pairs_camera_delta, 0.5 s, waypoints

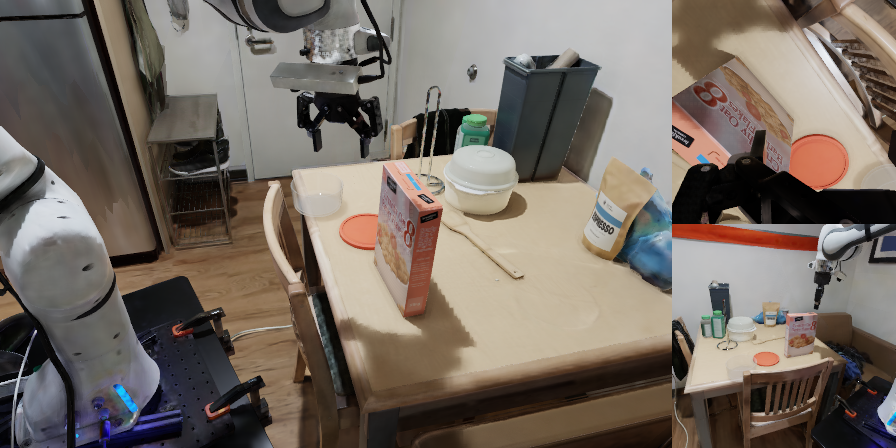R 9 -126 791, 8 82 56, -91 -18 39, 88. Camera 688, 0 -83 -56

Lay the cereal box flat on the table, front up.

position x=+137 y=+20 z=+30 rotation rx=-1.5 ry=-35.5 rz=-19.1
